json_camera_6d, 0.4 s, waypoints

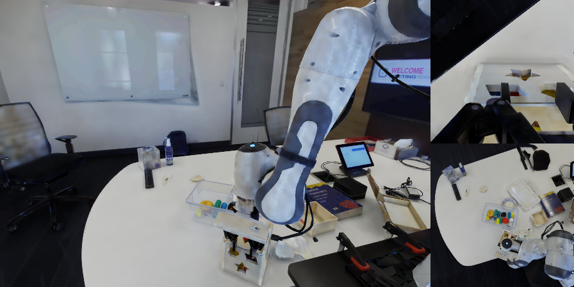R 86 330 648, -2 94 34, -91 -16 38, 49. Camera 664, 2 -94 -35
{"arm": {"position": [0.086, 0.330, 0.648], "rotation": [-0.406, 0.306, -0.861, -0.914, -0.156, 0.376], "gripper": 0.049}}

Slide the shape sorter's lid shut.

{"arm": {"position": [0.084, 0.331, 0.649], "rotation": [-0.409, 0.307, -0.859, -0.913, -0.154, 0.379], "gripper": 0.049}}
